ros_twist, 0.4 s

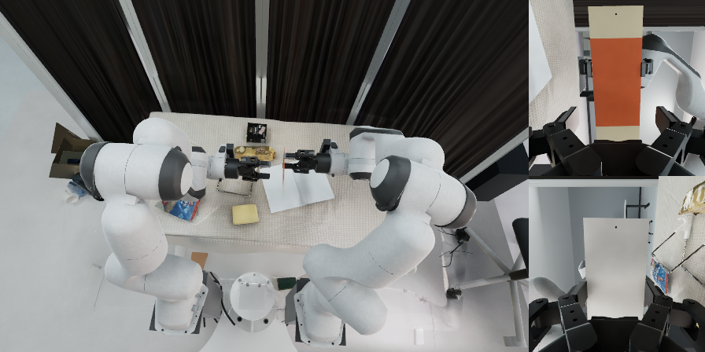R 445 -96 210, -2 100 1, 0 1 -100, 64. L 400 -32 211, 2 -100 0, 0 0 100, 85. Camera -122 -34 1190, 45 1 -89, 7 -100 2

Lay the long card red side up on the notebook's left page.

right_twist: {linear: {x: 0.000, y: 0.000, z: 0.000}, angular: {x: 0.00, y: 0.00, z: 0.00}}
right_gripper: {position: 0.054}
left_twist: {linear: {x: -0.002, y: -0.058, z: 0.000}, angular: {x: 0.00, y: 0.00, z: 0.00}}
left_gripper: {position: 0.085}
